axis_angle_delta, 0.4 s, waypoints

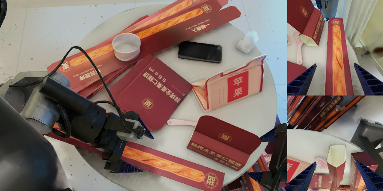R 397 -359 77, -7 32 -94, -97 -23 -1, 94. L 223 -134 90, 28 -74 -61, -94 -35 -1, 88. Camera 92 -240 777, 33 28 -90, 63 -77 0

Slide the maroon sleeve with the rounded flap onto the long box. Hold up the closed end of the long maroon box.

right position: -0.6 1.7 -3.3; rotation: 0.90 0.43 0.08 2.1; gripper: 7.5
left position: -0.1 -0.1 -3.9; rotation: 0.53 0.83 0.18 0.6; gripper: 7.0
